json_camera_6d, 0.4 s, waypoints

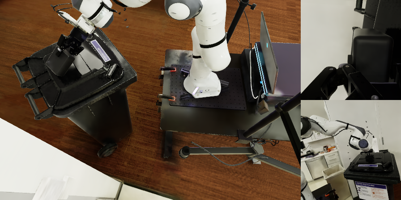R -430 -215 943, -64 76 11, 31 13 94, 53. Camera 1049, -1 -46 -89
{"arm": {"position": [-0.430, -0.215, 0.943], "rotation": [-0.697, -0.641, 0.320, 0.313, 0.129, 0.941], "gripper": 0.053}}

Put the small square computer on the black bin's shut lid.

{"arm": {"position": [-0.442, -0.223, 0.935], "rotation": [-0.658, -0.663, 0.356, 0.327, 0.175, 0.929], "gripper": 0.013}}
